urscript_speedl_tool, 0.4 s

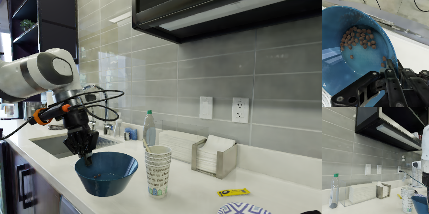R -224 217 541, 28 95 -10, -88 30 38, 4. Camera 341, 0 9 100, 100 -1 0

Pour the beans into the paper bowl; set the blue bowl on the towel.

speedl(in_tool([0.031, -0.115, 0.004, -0.22, 0.04, 0.20]), a=5)
rq_move(255)
